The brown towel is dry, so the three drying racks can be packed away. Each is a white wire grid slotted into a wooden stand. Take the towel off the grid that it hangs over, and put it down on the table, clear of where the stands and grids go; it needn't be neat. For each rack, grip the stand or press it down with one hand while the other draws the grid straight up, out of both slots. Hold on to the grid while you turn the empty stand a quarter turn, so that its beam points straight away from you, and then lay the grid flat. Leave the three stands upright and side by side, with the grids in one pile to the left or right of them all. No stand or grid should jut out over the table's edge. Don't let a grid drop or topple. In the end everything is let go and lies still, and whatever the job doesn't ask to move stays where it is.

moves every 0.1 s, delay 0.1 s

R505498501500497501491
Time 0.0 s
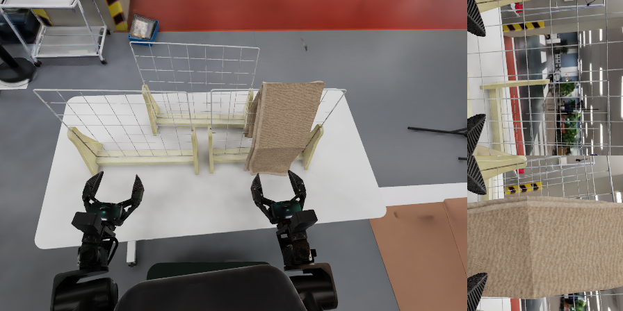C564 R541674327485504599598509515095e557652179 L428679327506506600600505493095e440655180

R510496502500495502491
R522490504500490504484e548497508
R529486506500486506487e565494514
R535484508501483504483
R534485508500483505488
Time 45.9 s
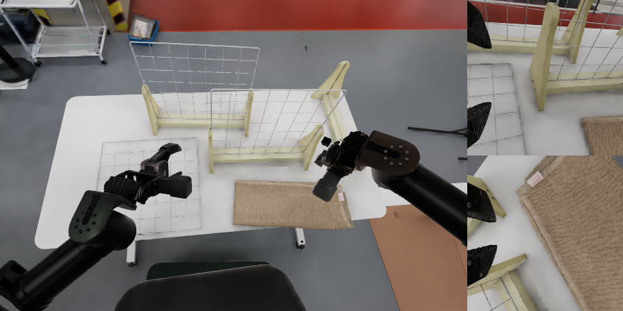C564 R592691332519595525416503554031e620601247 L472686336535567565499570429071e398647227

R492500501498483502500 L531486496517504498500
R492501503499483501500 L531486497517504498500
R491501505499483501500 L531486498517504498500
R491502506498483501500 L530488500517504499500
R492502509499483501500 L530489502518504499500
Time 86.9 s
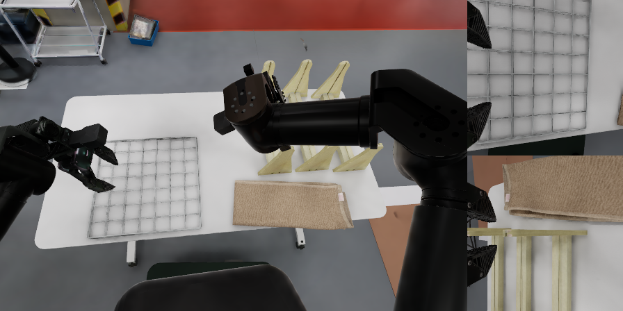C564 R550659339550586505490500599031e569570287 L423685319539592499509495401071e384629237

L496487497
L498495500e494491499
Le495493500
L498499500
hold
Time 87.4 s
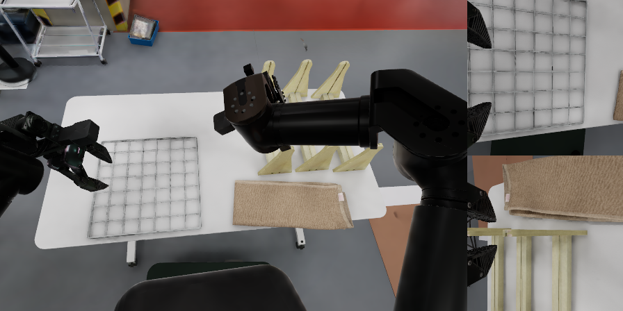C564 R550659339550586505490500599031e569570287 L421680318538592499509495400071e380625236

hold
hold
hold
hold
hold
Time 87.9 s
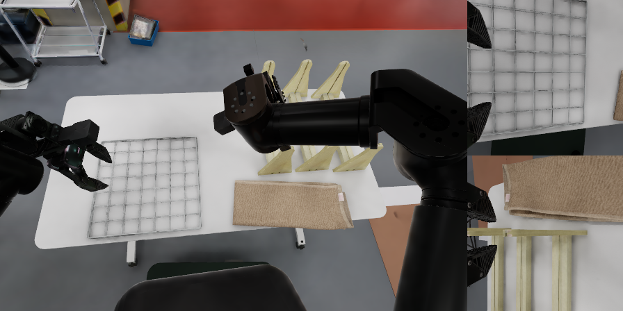C564 R550659339550586505490500599031e569570287 L421680318538592499509495400071e380625236

hold
hold
hold
hold
hold
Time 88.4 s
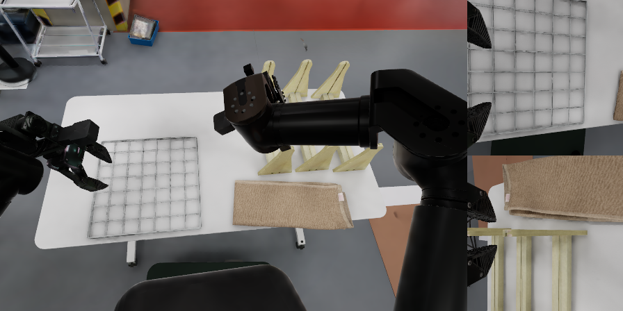C564 R550659339550586505490500599031e569570287 L421680318538592499509495400071e380625236

hold
hold
